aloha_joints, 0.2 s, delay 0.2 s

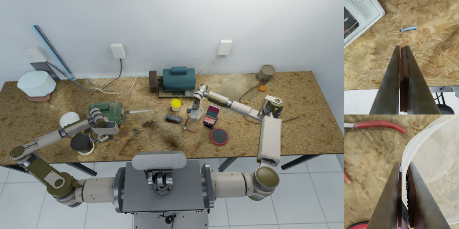R joints -12 67 -78 73 81 -15, 516 -197 69, 11 -4 -99, 94 -31 12, 4. L joints 13 32 -117 -83 86 -56, 376 368 93, -8 0 -100, -6 -100 0, 0. Camera -100 -39 1272, 47 0 -88, -3 -100 -2
[0.232, 0.560, -2.035, -1.442, 1.496, -0.975, 0.00, -0.215, 1.169, -1.363, 1.273, 1.416, -0.266, 0.04]

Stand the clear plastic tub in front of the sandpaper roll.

[0.232, 0.560, -2.035, -1.442, 1.496, -0.975, 0.00, -0.199, 1.174, -1.386, 1.283, 1.433, -0.240, 0.00]
